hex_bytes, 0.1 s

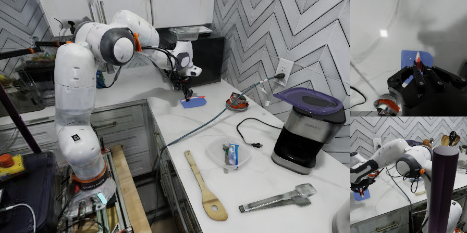R 61 542 941, 6 100 2, -33 0 94, 15. Camera 578, -2 58 81, 100 3 0

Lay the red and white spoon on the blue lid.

800803806800800800FFF
